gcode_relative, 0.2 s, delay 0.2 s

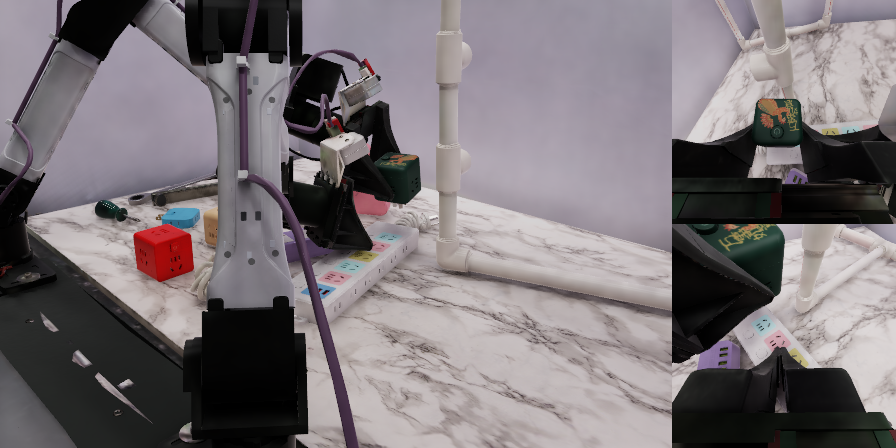R 384 -52 48, 89 -34 -29, -35 -94 2, 0. L 458 -45 122, 29 -93 -25, -95 -25 -19, 58. Camera -208 -612 369, 65 68 -34, 73 -69 0

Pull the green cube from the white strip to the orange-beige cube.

T1 G91 G1 X8.9 Y4.7 Z23.7 A2.1 B-4.2 C-1.8 S0.0
T2 G91 G1 X-7.6 Y24.7 Z-0.2 A7.5 B3.1 C0.6 S17.3
